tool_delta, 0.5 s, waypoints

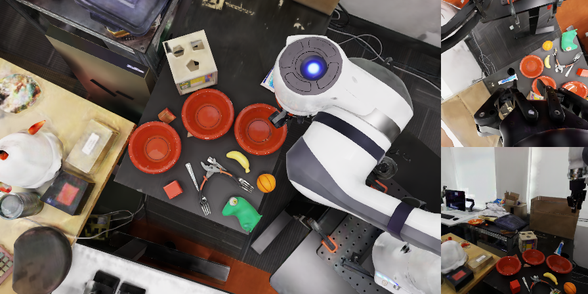R 172 694 162, 22 97 8, -75 22 -62, 50. Camera 1144, 1 99 11, 100 -1 0

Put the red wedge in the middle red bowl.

R366630598476496578501
